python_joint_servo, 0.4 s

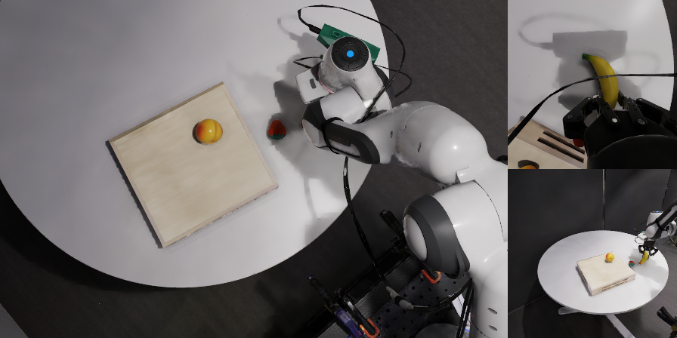R joints -27 51 7 -102 -11 152 -125, 598 -216 20, 1 0 -100, -92 -40 0, 33. Camera 458 139 1480, 8 -7 -99, -65 -76 0
arm.servo_j([-0.471, 0.883, 0.121, -1.778, -0.192, 2.653, -2.189])
arm.gripper.move(0.033)

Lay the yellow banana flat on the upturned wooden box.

arm.servo_j([-0.488, 0.764, 0.142, -1.837, -0.177, 2.589, -2.200])
arm.gripper.move(0.000)
